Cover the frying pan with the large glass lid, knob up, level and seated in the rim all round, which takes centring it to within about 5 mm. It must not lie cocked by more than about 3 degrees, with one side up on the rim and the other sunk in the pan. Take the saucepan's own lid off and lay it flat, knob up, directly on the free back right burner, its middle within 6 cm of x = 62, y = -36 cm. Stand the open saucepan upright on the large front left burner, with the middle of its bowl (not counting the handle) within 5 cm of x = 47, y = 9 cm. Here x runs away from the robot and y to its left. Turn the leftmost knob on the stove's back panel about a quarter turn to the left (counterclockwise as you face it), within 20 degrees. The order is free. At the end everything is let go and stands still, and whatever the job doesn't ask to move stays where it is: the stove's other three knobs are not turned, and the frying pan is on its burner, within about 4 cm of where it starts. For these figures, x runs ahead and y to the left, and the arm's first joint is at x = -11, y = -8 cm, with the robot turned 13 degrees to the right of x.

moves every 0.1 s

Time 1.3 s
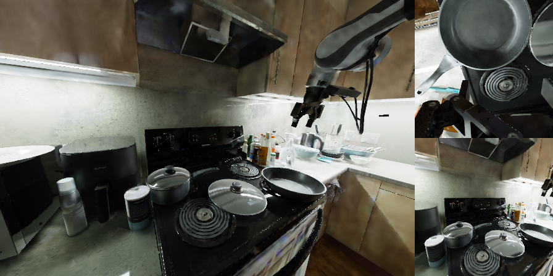C512 R607516389492598519405498470088e629446257

R488509498499499500500
R476517496497499499500
R471520496497499499500
R464524496497499499500
R461525497
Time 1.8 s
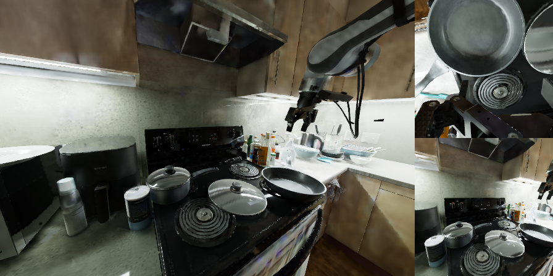C512 R599522387493599516405498468088e627446259

R459527496498500500500
R467521497
R466521497498500500500
R465522497498500500500
R460524496497500501500
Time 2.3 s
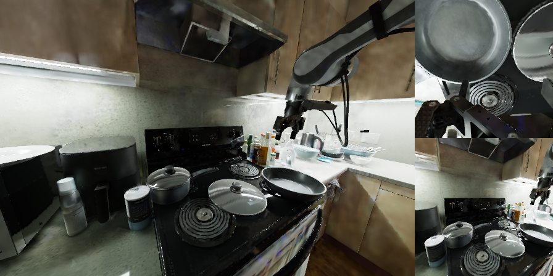C512 R587531385495599512406499467088e624445263

R466520497
R464522497498500501500
R462523496498500501500
R458525495497500501500
R464520496
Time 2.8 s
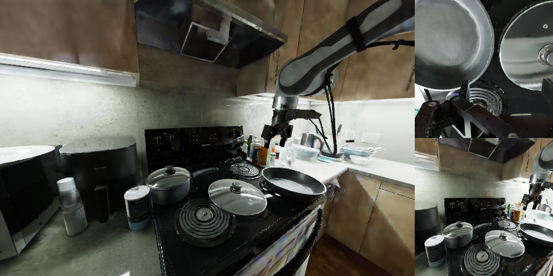C512 R575541383496600509406500465088e620446269

R463521496498500502500
R462522497498500502500
R458524497497500502500
R464519498497501501500
R462520499497501501500
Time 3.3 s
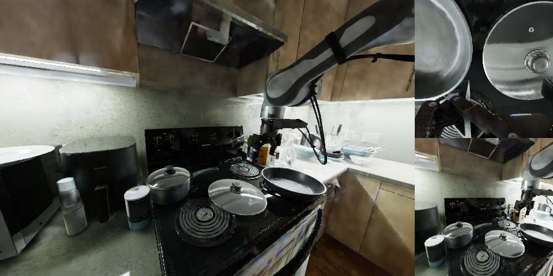C512 R563550380497600505407499464088e616447275

R460520500497501501500
R456523500497500501500
R462518501
R461521501497500502500
R462522501497501502500
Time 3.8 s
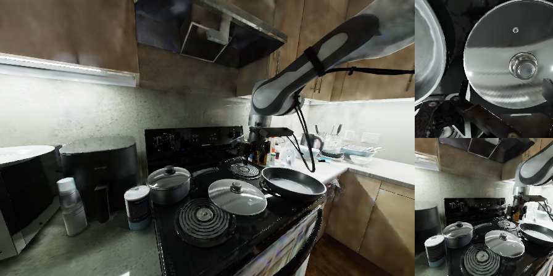C512 R552559378498600502407499463088e610449281

R461523500497501502500
R464521500497501501500
R467518501
R472515502498501501500
R476511503
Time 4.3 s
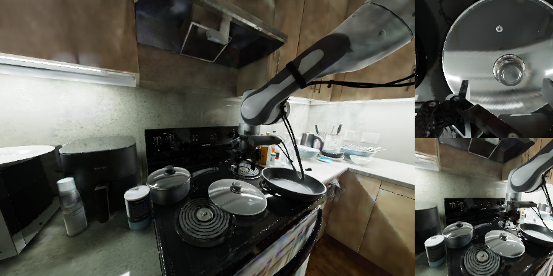C512 R543567377499600499407499462088e605452287

R480509503498501502500
R482506503
R483505502
R483505502499501502500
R483505501
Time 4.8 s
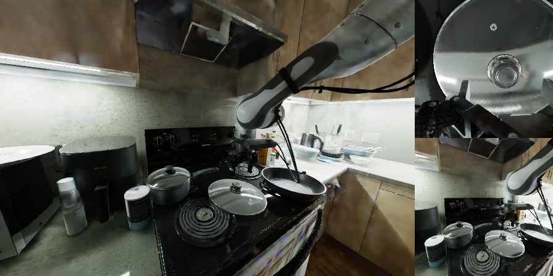C512 R540570377499600497408498462088e602453290

R482505501499501502500
R485503502
R487501502
R489499503
R489498502
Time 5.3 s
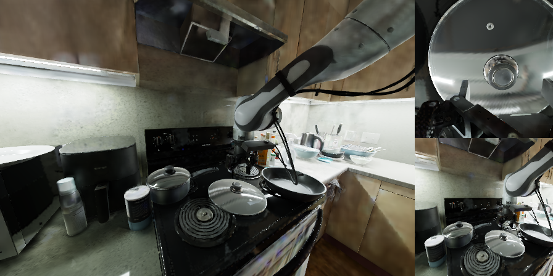C512 R538572377500600497408498461088e601454291

R490497502
R490497502
R491498502
R494499501
R497501500
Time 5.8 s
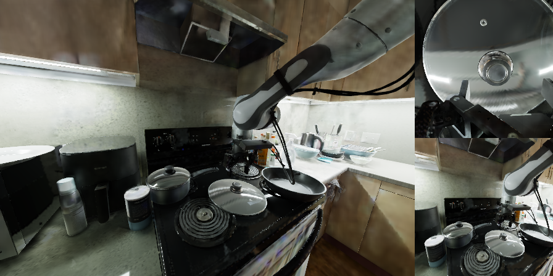C512 R536571377498600497407497462088e601454292

R499501500
hold
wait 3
R502511501
R502521503500500501500
R503526503
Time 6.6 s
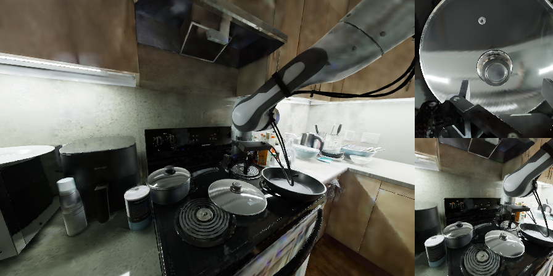C512 R535574378497600497407496463088e600455293

R504528502
R506526501
R506521500500499501500
R507516500
R507513499
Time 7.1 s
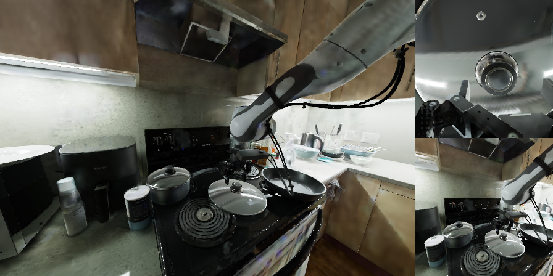C512 R534582379497600496407495464088e597458297

R508509498
R508508498
R508509498
R507510498
R507509498
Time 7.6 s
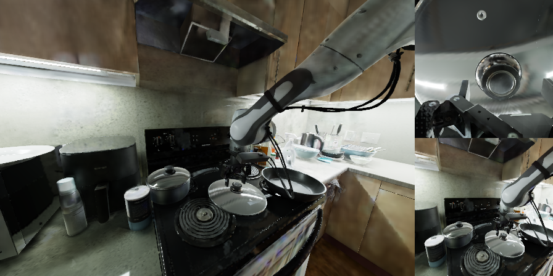C512 R534585379496600497407495464088e597459298

R507507498
R507504497
R507502497
R507501498
R506500498501498501460
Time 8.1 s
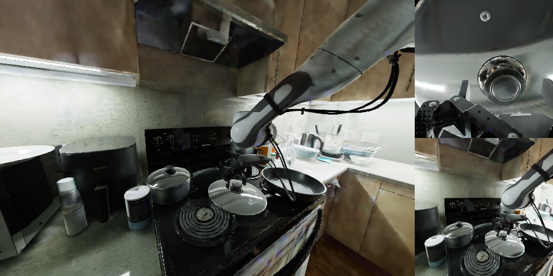C512 R535587379496600497407495463087e596459299

R504498498501499501460
R502497497500500500460
R501495497500500500460
R501495497500500500460
R502500495499500499460
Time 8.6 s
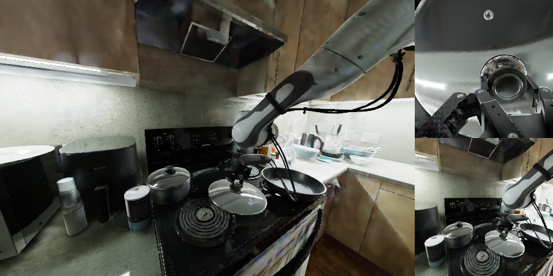C512 R536586379495600498408495462047e597458298

R501500496499500499460
R501500496499500499460
R501500496
R501500496
R501500496
R501500496
R501500496
R501500496
R501500496
R501500497
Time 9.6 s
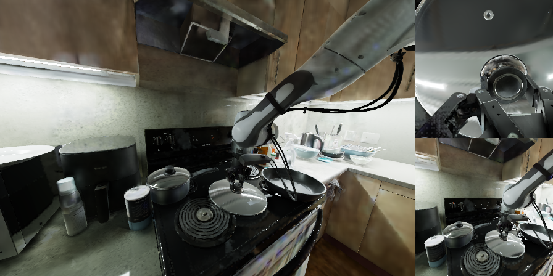C512 R536586379495600497408495462047e597458298

R500500497
R500500498
hold
R501495492
R503490485
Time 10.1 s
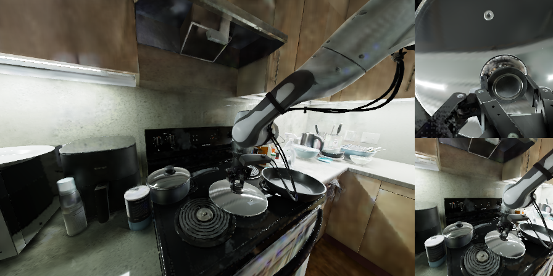C512 R536586378496600496408495462047e597458297

R506488474
R508485466
R507471470
R505458477503501501490
R502441489504502501490
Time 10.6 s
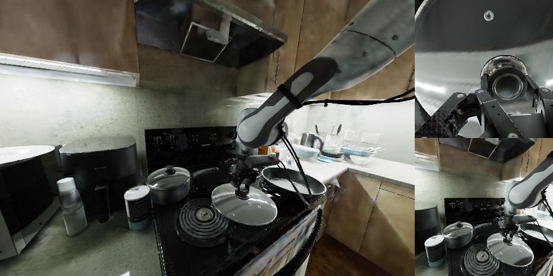C512 R539583366498600494408496461047e601453290

R499429499505502500490
R502423507505502500490
R505423512505501499490
R518442520505501499490
R530461527505501500490
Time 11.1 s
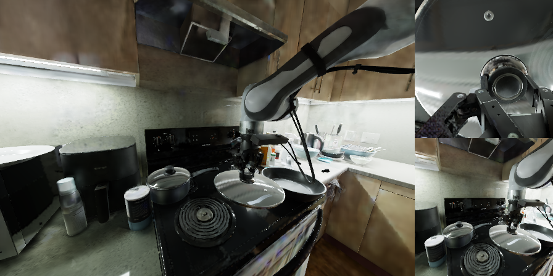C512 R542562363499600494408496462047e609448279

R540478532505501500490
R546489533505500500490
R549493531504500500490
R548493530505499500490
R533489525506499501490
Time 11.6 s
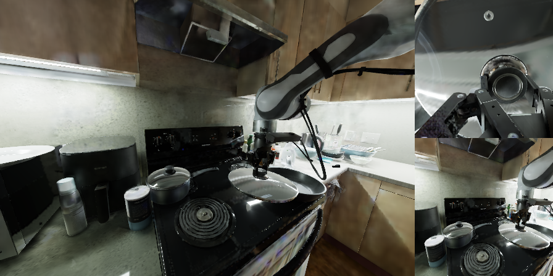C512 R558563369499600493407497463047e612448279

R533488525506499501490
R535488526506499501490
R541489528506498501490
R533488526507498501490
R535489527507499501490
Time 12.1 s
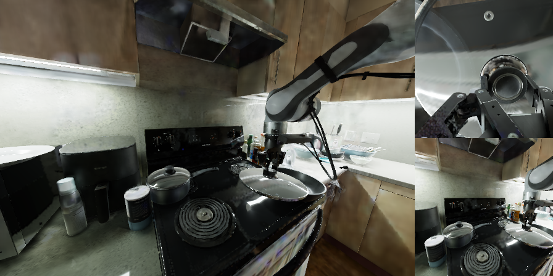C512 R571565373499600493407496463047e615448279

R537489527507499500490
R543489529506499500490
R534488526506498500490
R537488527506498500490
R536489527507498500490
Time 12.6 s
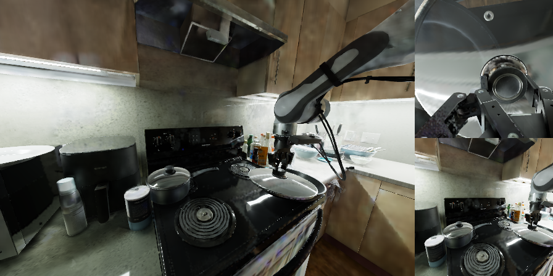C512 R583566377498600493407496463047e617448279

R537490528507499500490
R535490527506499500490
R531490526506499499490
R526490525506498499490
R522490525506498499490
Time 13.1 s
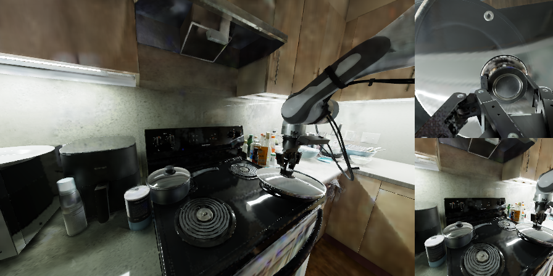C512 R594567380498600493407495464047e618448280

R519491524506498499490
R517491524506499499490
R516491524506499499490
R516492524505499499490
R516492524505499499490
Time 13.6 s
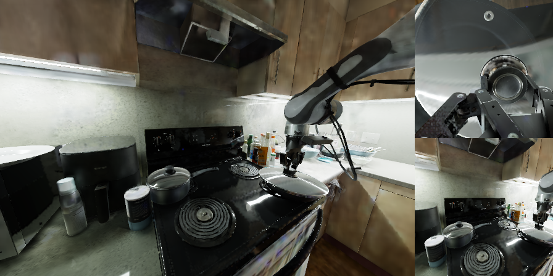C512 R598567381497600494407495464047e619448280

R515492524505499499490
R512492523505498499490
R509492523505498498490
R507492522505499498490
R507492522505499498490
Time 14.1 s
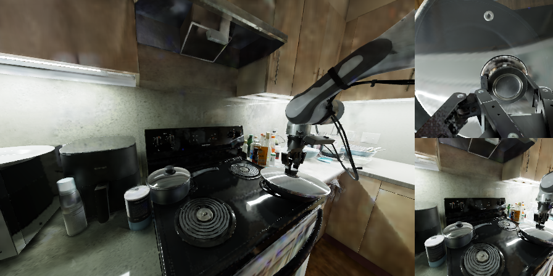C512 R600567382497600494407495463047e619448280

R507492522505499498490
R506493520504499499490
R505494516503499499490
R503496511
R501499506
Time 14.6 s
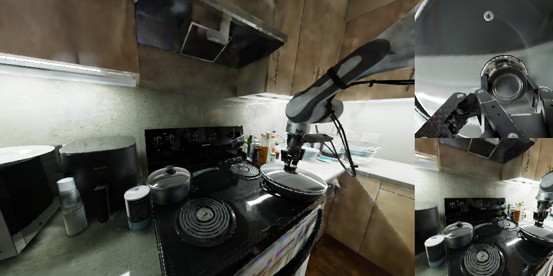C512 R601565387498600499407498462047e619448281

R499501502
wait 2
R499499498
R499499499
R499499499
R499499499
R499499499
R499499499
R499499499
R506500507
R513501514499500500490
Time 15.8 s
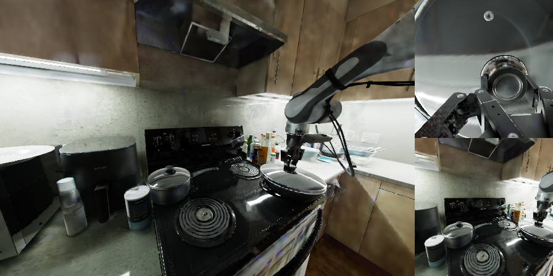C512 R602565388499600499408498462047e619448282

R515501516
R517505518
R515509517497501500490
R510509512497501500490
R505512508497501500490
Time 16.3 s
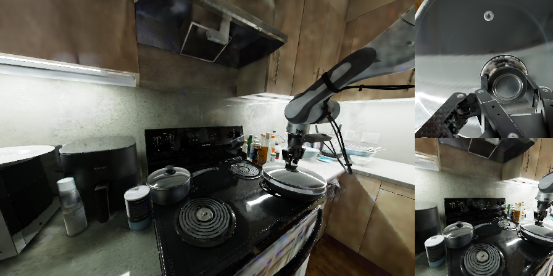C512 R607566393500600499408500461047e618449286

R501512504497501501490
R500511501
R500511501
R499511501
R499509502
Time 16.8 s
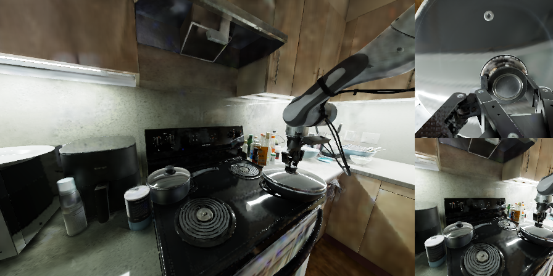C512 R607569393501600497408500461047e617450288

R499510502
R499511502
R499509501
R499508501
R498506501
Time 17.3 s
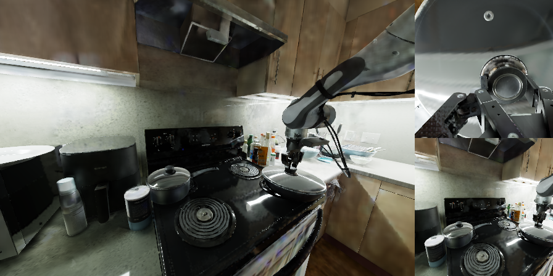C512 R608571394501600497408500461047e617451290

R498505500
R498504500
R498504500
R499504500
R500503501
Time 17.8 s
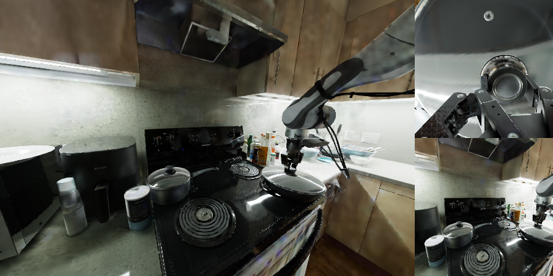C512 R607572394499600497408498462047e617451290

hold
hold
hold
hold
hold
R500499500500500500526
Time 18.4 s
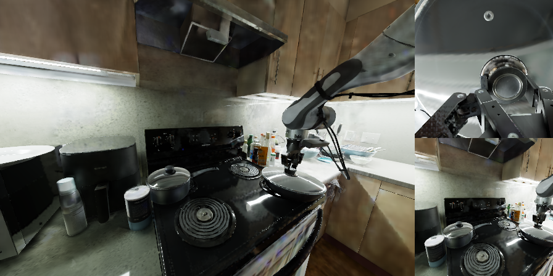C512 R607573394499600497407498462047e617451291

R500499500500500500526
R500499500500500500526
R500500499500500500519
R500503495499500500507
R501505493
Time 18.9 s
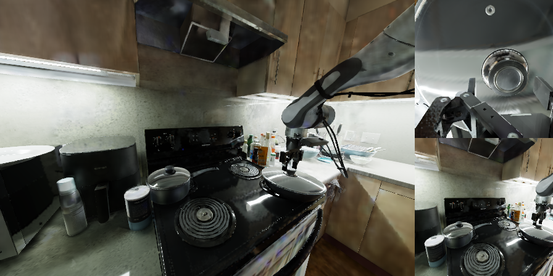C512 R607571396499600498407498462073e617451291

R501505493
R501505493
R500504494
R500502496
hold
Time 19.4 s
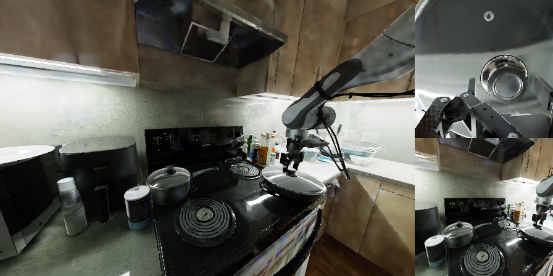C512 R607573394499600497407498462073e617451290

hold
R499481500501498500500
R499463500502496501500
R483450498503494501500
R467442496504494502500
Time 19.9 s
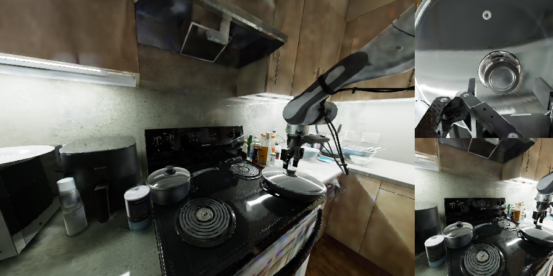C512 R605566394497600498409497459073e617450287

R455454494504494501500
R449471492503495500500
R449486492502497500500
R463495495
R464498496502499499500
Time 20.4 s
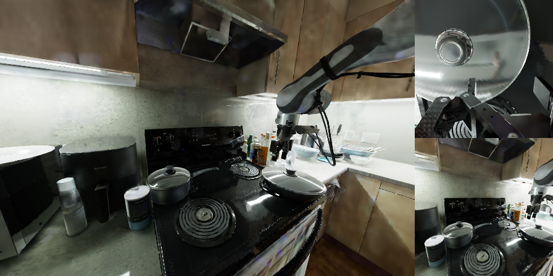C512 R588556391495600501413496451073e617448281

R463497497502499499500
R456496498503499500500
R463496500503500500500
R461496501503500500500
R459496502503500500500
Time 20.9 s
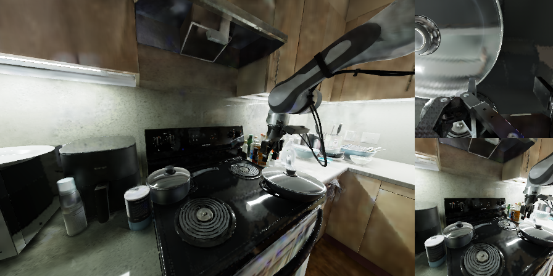C512 R574556388495600501415496448073e615448281

R453496502504499501500
R460496504503500501500
R458498504503500501500
R456498505503500501500
R450499505503499501500
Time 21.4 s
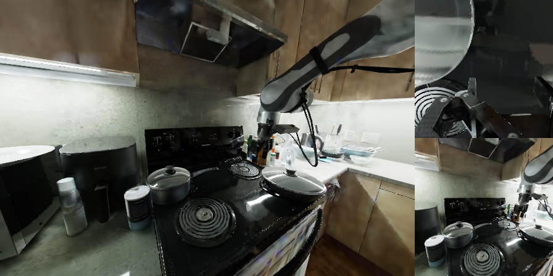C512 R560554385493600504417496444073e613448280

R457500506
R455501506502500500500
R454501507503500500500
R449501507503499501500
R457501508
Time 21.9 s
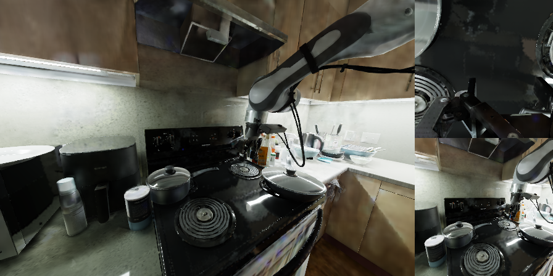C512 R545554383491599506420496441073e609449282

R456501507503500500500
R454501507503500500500
R449500506503499500500
R457500507503500500500
R456501507504499500500
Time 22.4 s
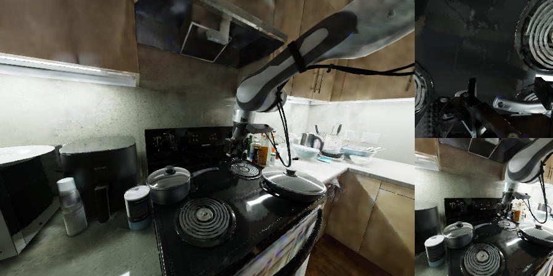C512 R530553381489599506422495438073e605451285

R454501508504499500500
R449501507504499500500
R457501508504500499500
R456501508504499499500
R455501508505499499500
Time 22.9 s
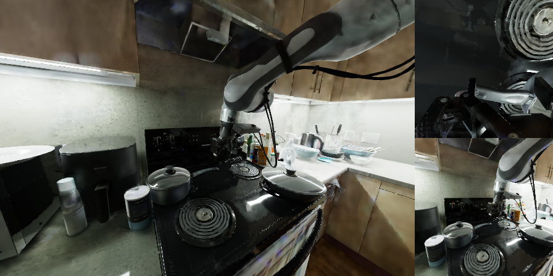C512 R516553379487599507424495435073e600453288

R450501507505499499500
R458501508504499498500
R455502508504499499500
R454502508504499499500
R449502507505499499500
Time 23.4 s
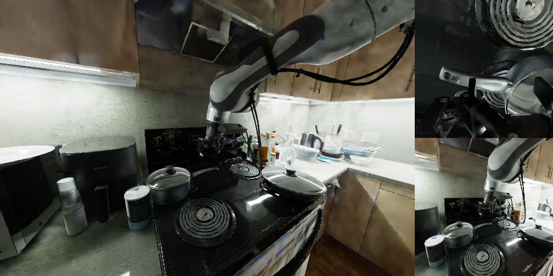C512 R501552377485598509427495431073e594456291

R458502507504500498500
R455503506504499498500
R454503506504499498500
R449503505504499498500
R458503506504500498500
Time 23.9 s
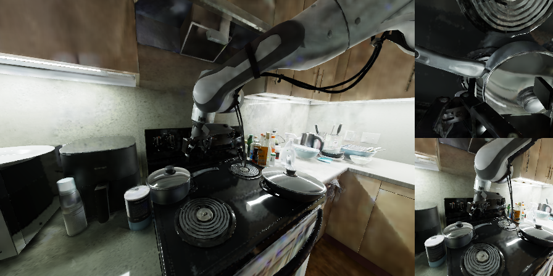C512 R486552375483598511430496428073e587461294

R456505505504500499500
R455505506504499499500
R454505505504499499500
R457505505504500498500
R461505506504500498500
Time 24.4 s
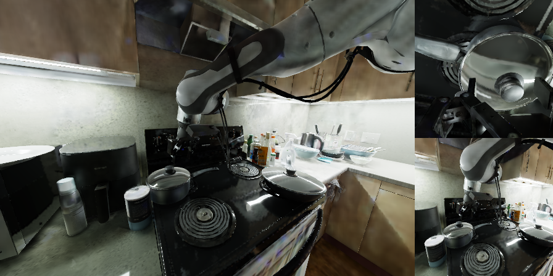C512 R472552374481598512433496426073e580467297

R467505507504500498500
R472504508504501499500
R477503508504501499500
R480503507504501498500
R482503506503501498500
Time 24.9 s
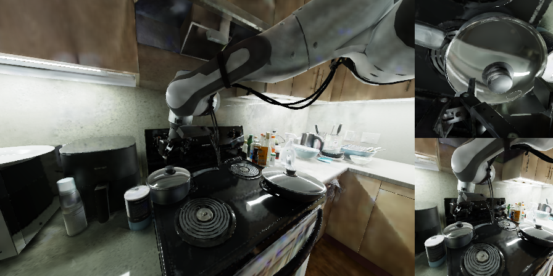C512 R464553374481597513435497424073e576471299

R483503506503502498500
R483503506503502498500
R484504506504502498500
R486504506504502498500
R489504506504502498500
